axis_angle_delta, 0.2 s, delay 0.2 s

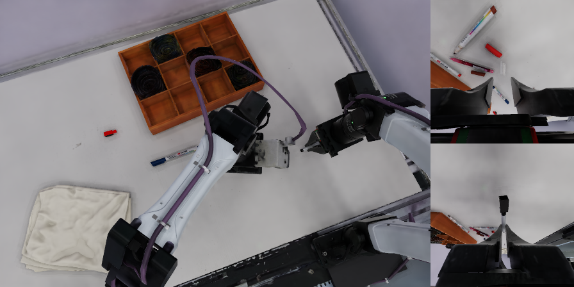R 251 -298 55, 9 4 -100, -99 -7 -9, 8. L 292 -83 59, -8 -20 -98, -90 43 -2, 42. Camera 152 4 755, 26 -9 -96, -34 -94 0

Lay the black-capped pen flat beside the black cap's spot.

right position: -1.6 -0.2 -2.5; rotation: -0.08 0.87 -0.49 6.1; gripper: 0.0
left position: -0.4 0.5 -0.6; rotation: 0.80 0.60 0.00 1.6; gripper: 4.3
